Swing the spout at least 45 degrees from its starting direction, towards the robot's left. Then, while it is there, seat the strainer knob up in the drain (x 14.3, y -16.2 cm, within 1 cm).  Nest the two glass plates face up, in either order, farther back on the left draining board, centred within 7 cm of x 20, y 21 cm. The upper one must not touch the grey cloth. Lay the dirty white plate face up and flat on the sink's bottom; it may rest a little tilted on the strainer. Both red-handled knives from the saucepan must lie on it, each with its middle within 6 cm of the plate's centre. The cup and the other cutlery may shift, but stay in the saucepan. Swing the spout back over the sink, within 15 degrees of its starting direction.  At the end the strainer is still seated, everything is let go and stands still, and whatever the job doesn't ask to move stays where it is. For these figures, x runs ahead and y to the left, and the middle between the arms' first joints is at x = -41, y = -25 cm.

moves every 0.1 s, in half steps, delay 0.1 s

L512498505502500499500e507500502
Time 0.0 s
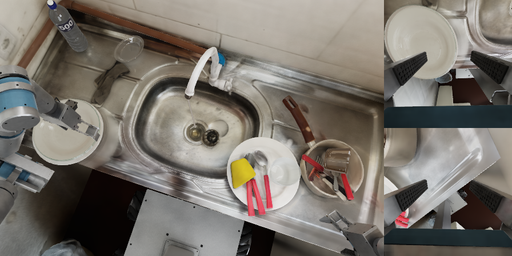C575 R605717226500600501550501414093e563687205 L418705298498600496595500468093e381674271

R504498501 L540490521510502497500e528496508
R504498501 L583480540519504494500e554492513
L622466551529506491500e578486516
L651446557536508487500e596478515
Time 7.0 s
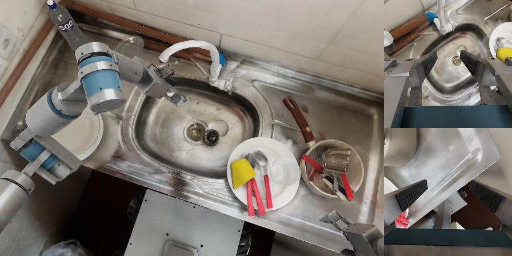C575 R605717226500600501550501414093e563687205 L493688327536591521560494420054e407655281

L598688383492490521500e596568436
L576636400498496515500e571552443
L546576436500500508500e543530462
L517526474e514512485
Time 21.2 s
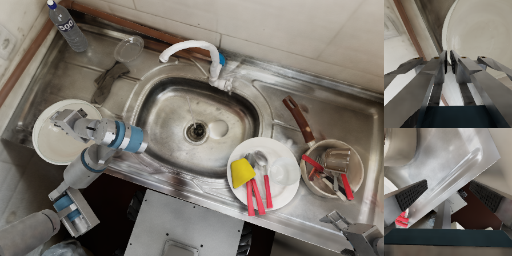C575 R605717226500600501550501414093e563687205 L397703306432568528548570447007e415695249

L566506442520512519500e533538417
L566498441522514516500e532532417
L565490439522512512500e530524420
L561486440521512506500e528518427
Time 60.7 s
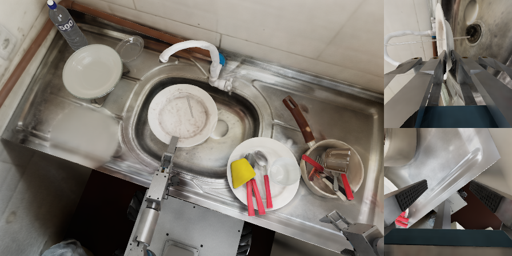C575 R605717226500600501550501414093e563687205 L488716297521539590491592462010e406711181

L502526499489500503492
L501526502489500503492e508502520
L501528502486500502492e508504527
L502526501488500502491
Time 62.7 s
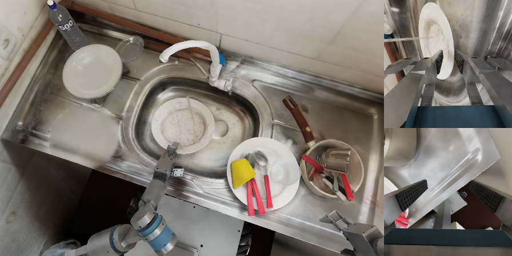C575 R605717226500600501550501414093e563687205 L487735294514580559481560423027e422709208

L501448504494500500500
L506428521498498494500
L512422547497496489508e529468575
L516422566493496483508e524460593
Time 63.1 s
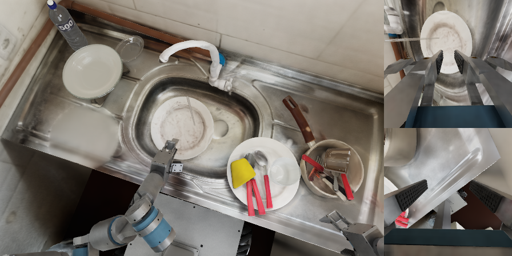C575 R605717226500600501550501414093e563687205 L488722296515582555484557419028e429704219

L511418572492496481510
L509418570492494480506
L494418564486492475508e514446581
L481418560482490474505e503442587
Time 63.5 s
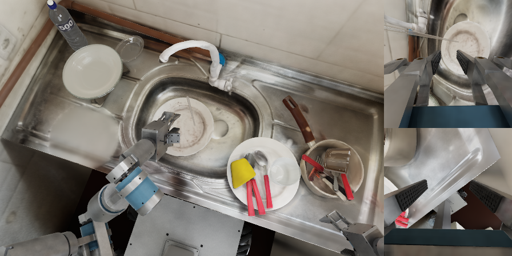C575 R605717226500600501550501414093e563687205 L489705311526583550496552415038e435694236

L469418555480490475506
L464422546479490473500
L463426544479488473506e485438574
L465424544477488473505e467436579
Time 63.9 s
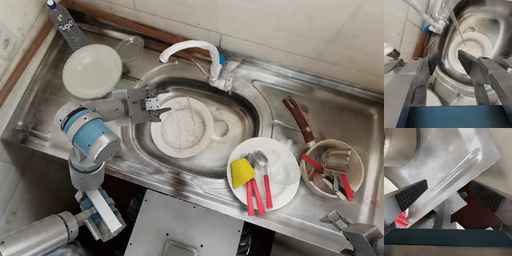C575 R605717226500600501550501414093e563687205 L482689322538584539513537408044e436681252

L467426552477490473505
L476428553477490473500
L488432558478490475500
L496434564477490478500e448426564
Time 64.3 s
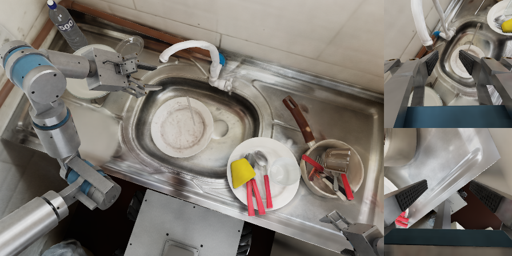C575 R605717226500600501550501414093e563687205 L476674333552581528526516405048e431666267

L501446552480492481500e439442554
L499458544485494486500
L501478523491496492500
L501492504
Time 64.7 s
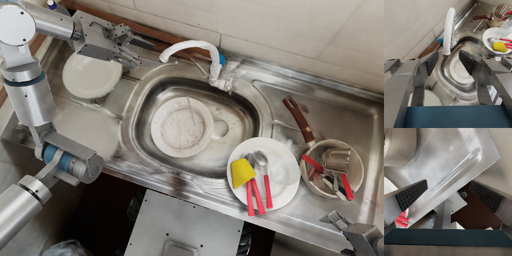C575 R605717226500600501550501414093e563687205 L476664344560577521533500406048e423654276

hold
hold
R501496504500496500500e501498502
R503486518503482495500e500492508
R504470534503468491500e496484516
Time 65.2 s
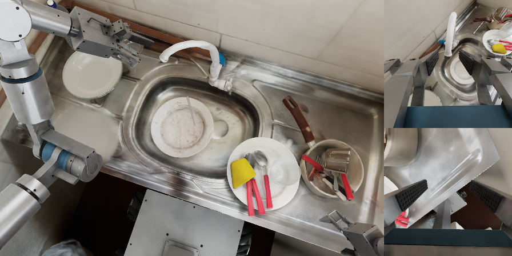C575 R605716227501600501553501415093e563686206 L476663344560577521533500406048e423653277

R506458548505456488500e497474524
R507446558504446484500e498470528
R506438563502440480500e497466530
R508432560503440476500e494464529
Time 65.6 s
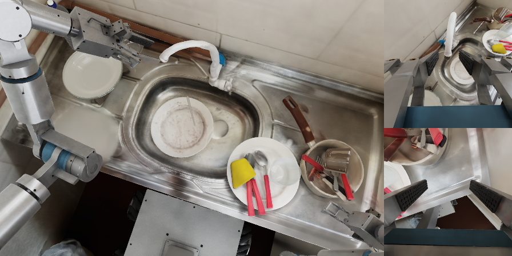C575 R607706237510599506580496441093e563681211 L476663344560577521533499406048e423653277

R507430557501442477500e495464526
R504434553499448477500e497464526
R503440545498458480500e496470520
R503454530497468484500e498476515
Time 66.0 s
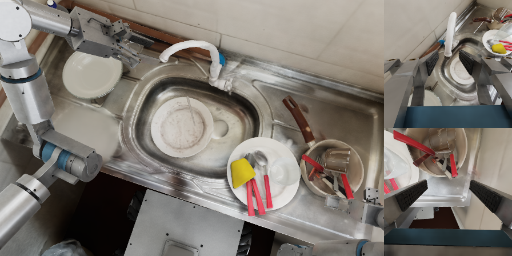C575 R608692249522597513596481479093e562674216 L476663344560577521533499406048e423653277

R501472518499482490500e498486509
R500488506501494496500e499496502
hold
hold
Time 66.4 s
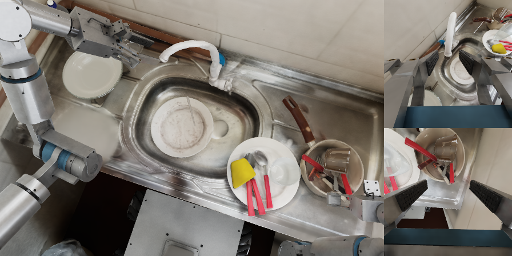C575 R608687253527595515596474491093e562671218 L476663344560577521533499406048e423653277

hold
hold
R507510502501500502476
R514518504501502504476
R516522504501502504462
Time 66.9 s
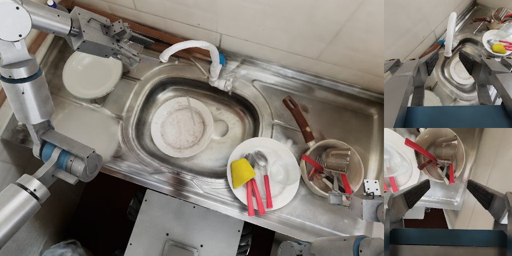C575 R609688253526595516596475492076e562671218 L476663344560577521533499406048e423653277

R516522504501502504477
R514522504501502504467e523516493
R514522504501500502480e527518492
R509514502500500500490
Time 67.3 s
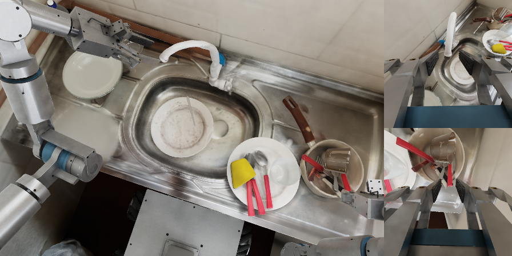C575 R612692254524596517597477490029e564674216 L476663344560577521533499406048e423653277

R505514503
R506520505
R505522503
R505522503e516518489
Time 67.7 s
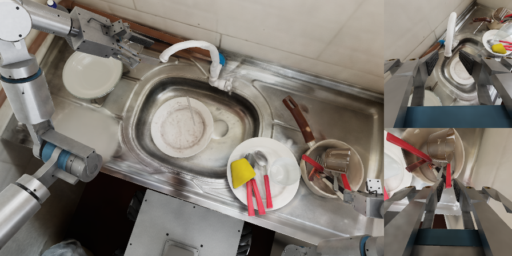C575 R614695255524596517597477490023e566676215 L476663344560577521533499406048e423653277

R505520503e518518490
R506518500
R502510501499500502476
R501502502501500502476
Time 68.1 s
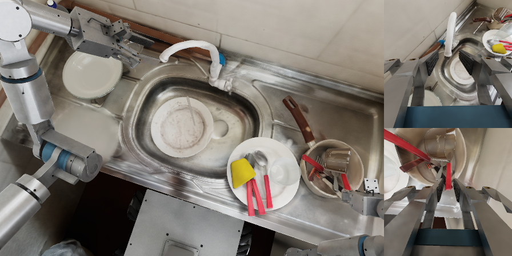C575 R615700255524596516597478490019e567680212 L476663344560577521533499406048e423653277

R500502500500500500486
R500500500500500500486
R500500500500500500486
R498492492
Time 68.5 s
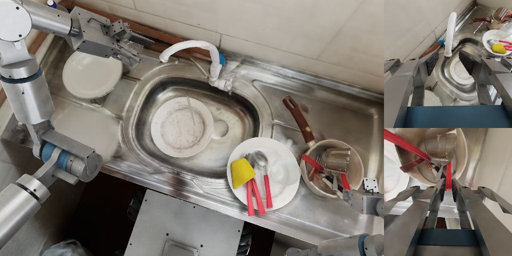C575 R615700255523596516597478490015e567680212 L476663344560577521533499406048e423653277

R495484485
R493476475
R491470469499500498490
R490466466499498496490
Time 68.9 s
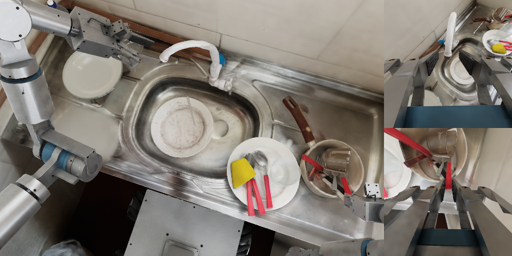C575 R613697251523596516597478490015e569679213 L476663344560577521533499406048e423653277

R491464463
R491462463
R491462463499500498490e499474519
R496444474503496497490e485458527
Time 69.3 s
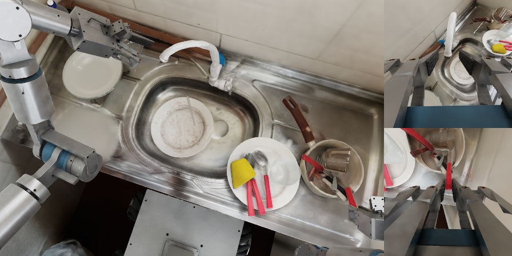C575 R611689243525596515597476492015e573675216 L476663344560577521533499406048e423653277

R500428485507496496490
R504450505512496498490
R508478520513496502490e466474510
R509488524511494503490e461480508
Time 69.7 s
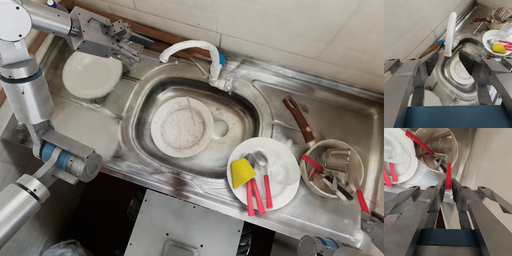C575 R612678242526594522597475494015e572667221 L476663344560577521533499406048e423653277

R507488523511494503490
R509488522511494501490
R504494513506496500490
R503496511507496502490
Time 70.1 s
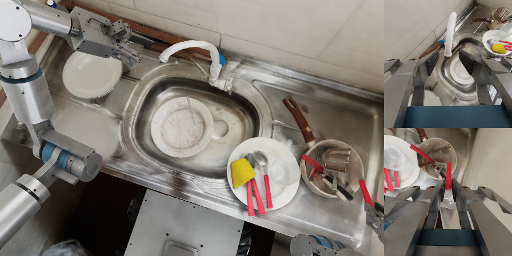C575 R613676246523593530597477496015e567664222 L476663344560577521533499406048e423653277

R507496517509496502490
R508496519509496502490
R507496517507496502490
R505496515507496502490
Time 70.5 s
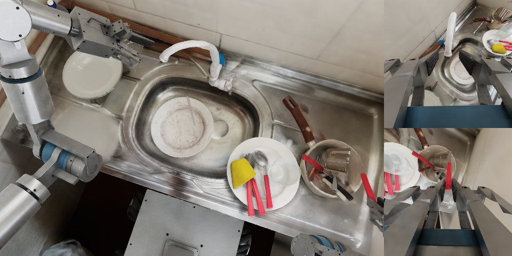C575 R615675250521591536598478498014e568663223 L476663344560577521533499406048e423653277

R504496513507496502490
R505496511504498501490
R503498510504498501490e516506497
R503498510504498501490e520508498
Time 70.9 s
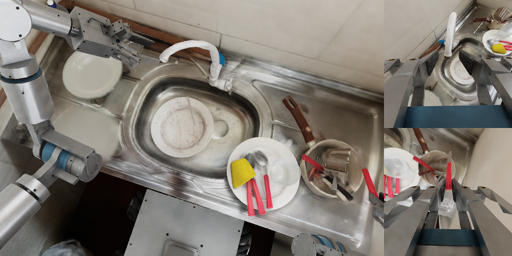C575 R616674253519589541598479500014e568663223 L476663344560577521533499406048e423653277

R504498507504498501490
R502498508
R502498508502498501490
R504498507
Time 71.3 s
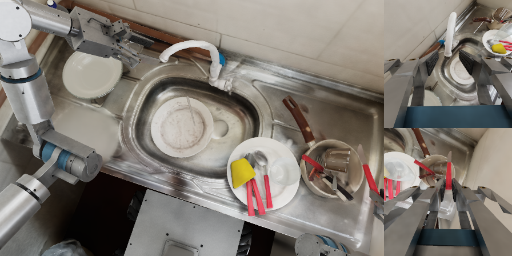C575 R616673254518588544598480500014e570663223 L476663344560577521533499406048e423653277

R504498505504498501490
R501498504e516508497
R501498504e518508497
R504500505
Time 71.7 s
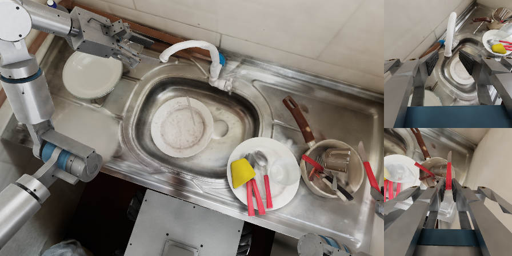C575 R617673256517587546598481501014e571663223 L476663344560577521533499406048e423653277

R502500506502498499490
R501498504
R501498504502500501490
R501500504
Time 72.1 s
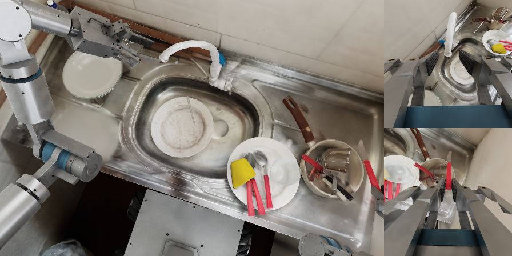C575 R617673256516587547598481502014e572664222 L476663344560577521533499406048e423653277

R501500504502498501490e511506497
R502498506e516506497
R504498505502498499490
R503500503
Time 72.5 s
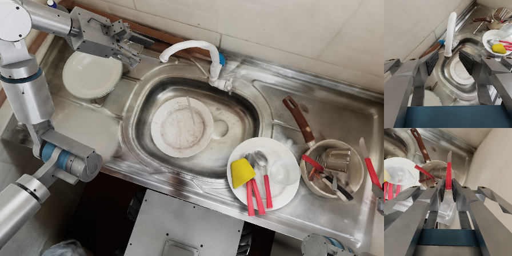C575 R617672258516586549598481502014e574664222 L476663344560577521533499406048e423653277

hold
hold
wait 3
R499496504501500498490e498502499
R501490518504496493490e499506498
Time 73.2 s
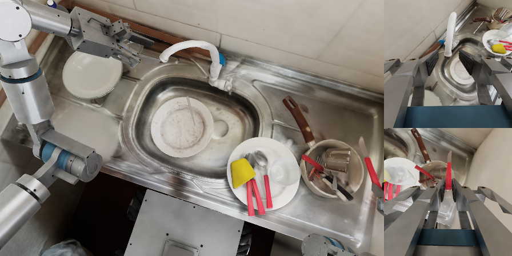C575 R617672258515586549598481503014e574665222 L476663344560577521533499406048e423653277

R501482539504492484490e501510496
R495472558504488478490e500514494
R483466576506482473490e502516493
R465466592508478470490e501522489
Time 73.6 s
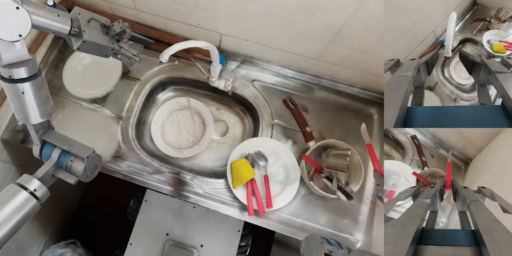C575 R617667268523581554594468509014e574667221 L476663344560577521533499406048e423653277

R439472604510474472490e503526489
R410482611509468474490e504528486
R379502612508464477490e504528486
R353526603506462484490e505532482
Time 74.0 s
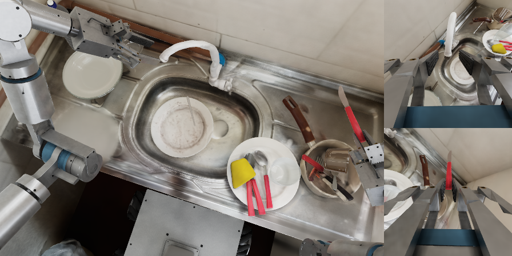C575 R601662291526572565583449524014e575672218 L476663344560577521533499406048e423653277

R330556587502460491490e507530483
R317582566498460499490e511530480
R315606539490462503490e511528482
R319624511486466508490e509526483
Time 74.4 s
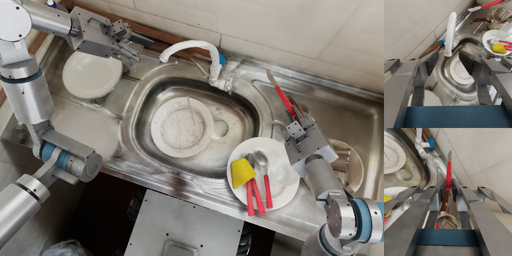C575 R563676308509571570570446546014e576679214 L476663344560577521533499406048e423653277

R333636486481470512490e511526480
R352638467477476515490e511524482
R375630454477482515490e511522482
R401614448479486513490e510518484
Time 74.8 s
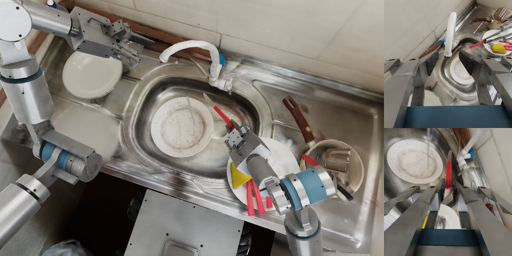C575 R528704304487580559564461566014e579684210 L476663344560577521533499406048e423653277

R425592452481492512490e507512489
R449568461484496509490e506508492
R472538477491496505490e503504495
R489512493e499502498
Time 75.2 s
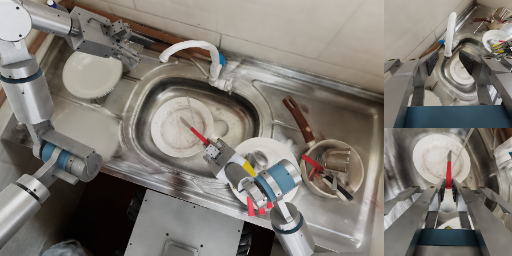C575 R514722295478586547562475574014e580687208 L476663344560577521533499406048e423653277

hold
hold
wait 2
R495510504502506506490
R492518507502512512490
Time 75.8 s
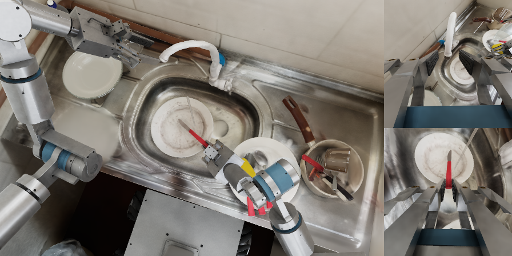C575 R513724295477586546563477574014e580688207 L476663344560577521533499406048e423653277

R490522507502514514490
R490522507502514514490
R489522505502512512490
R490520507502512514490
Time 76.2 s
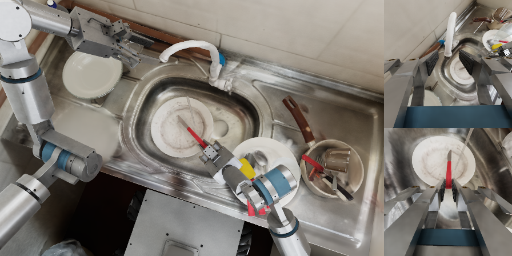C575 R510729296473582550572483567014e580693201 L476663344560577521533499406048e423653277

R490520507502514514490
R489522505502514514490
R491520505501508510490
R495518504502506506490
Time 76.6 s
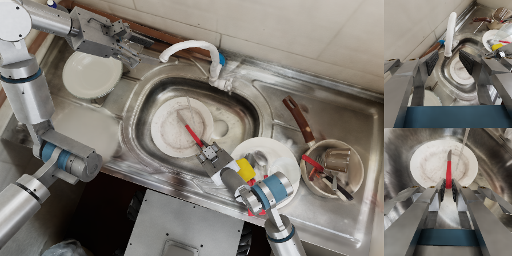C575 R508733298470579554580490560014e579698196 L476663344560577521533499406048e423653277

R498514501
R499516498
R500510500498500501514
R500502500500500500511
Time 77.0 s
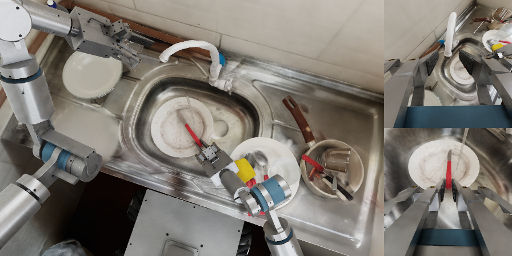C575 R508735298470577556582491557015e578699193 L476663344560577521533499406048e423653277

R500500500500500500509
hold
hold
hold
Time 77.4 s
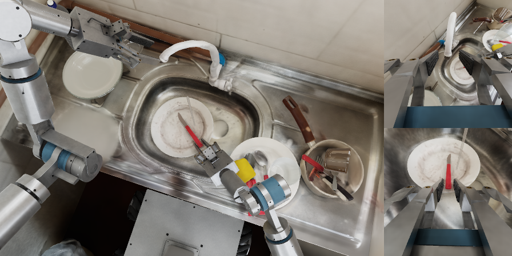C575 R508736298470578555582491557024e578699193 L476663344560577521533499406048e423653277

R504484493
R508468485
R509450483
R508436485
R507426488500500500506
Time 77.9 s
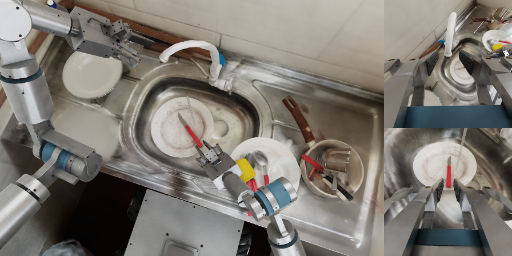C575 R509728295470578555581491557024e579698195 L476663344560577521533499406048e423653277

R507418489500500500506
R504432493500500500506
R503450495
R501474496
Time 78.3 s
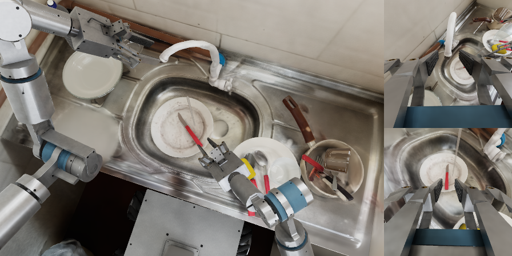C575 R511713293470578555582491557030e579693201 L476663344560577521533499406048e423653277

R500492500
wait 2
R505498503e502500499
R517494507499508502500e501498502
R532488517497520505500e497496505
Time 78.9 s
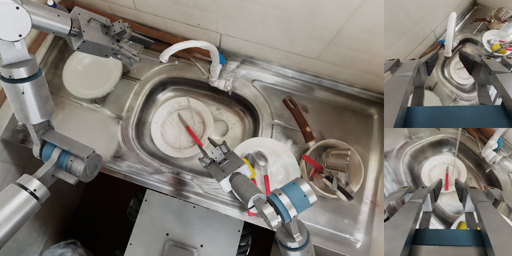C575 R512711293470578555582492556031e578692203 L476663344560577521533499406048e423653277

R548482527496530507500e495490510
R561476530495538510500e491488513
R574472530493546512500e490484516
R585468531493552517500e489482518
